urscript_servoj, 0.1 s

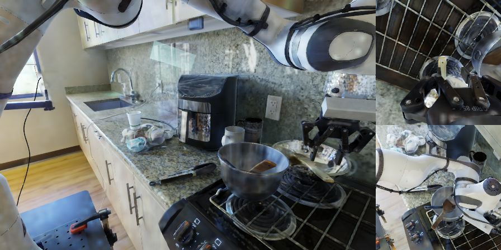R joints -14 37 -17 -80 17 118 -65, 667 -304 183, 7 6 -100, -49 87 2, 50. Camera 134 -414 420, 59 74 -33, 78 -62 -1
servoj([-0.2377, 0.6508, -0.2944, -1.3894, 0.2958, 2.0563, -1.1401])
rq_move(111)

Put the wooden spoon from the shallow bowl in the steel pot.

servoj([-0.2543, 0.7262, -0.2832, -1.2935, 0.2996, 2.0453, -1.1645])
rq_move(110)
